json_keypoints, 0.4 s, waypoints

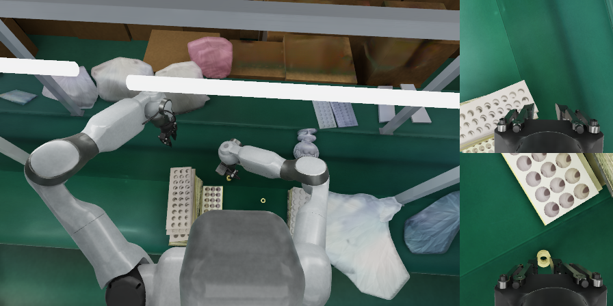R 488 -20 28, 0 0 -100, 50 86 0, 22. L 542 226 309, 0 0 -100, 94 -35 0, 37. Camera 28 -21 1280, 43 0 -90, 1 -100 1
{"right": {"points": [487.7, -19.2, 147.8, 477.5, -37.8, 27.8, 498.6, -1.5, 27.7]}, "left": {"points": [542.1, 226.3, 428.7, 568.7, 216.5, 308.6, 515.2, 236.3, 308.7]}}

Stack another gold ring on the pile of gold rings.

{"right": {"points": [486.5, -18.0, 139.0, 478.4, -33.5, 19.0, 496.1, -3.1, 19.0]}, "left": {"points": [542.5, 226.7, 428.4, 569.0, 216.6, 308.2, 514.6, 236.5, 308.5]}}
